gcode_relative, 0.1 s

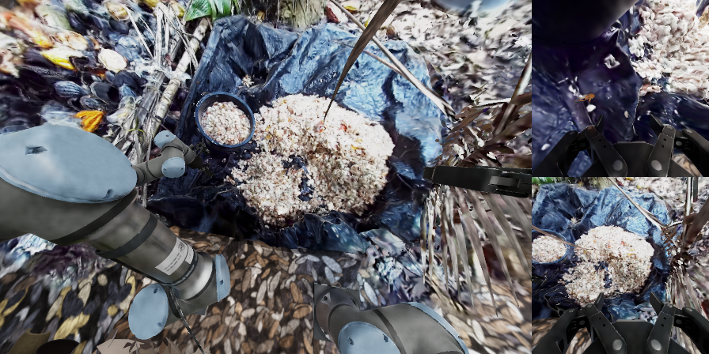R 370 -340 534, 50 1 -87, -2 -100 -3, 88. L 517 380 28, -5 -21 -98, -51 -83 21, 88. Camera 228 -40 803, 36 11 -93, 13 -99 -7

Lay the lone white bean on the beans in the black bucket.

T2 G91 G1 X0.0 Y0.0 Z0.0 A0.0 B0.0 C0.0 S83.6
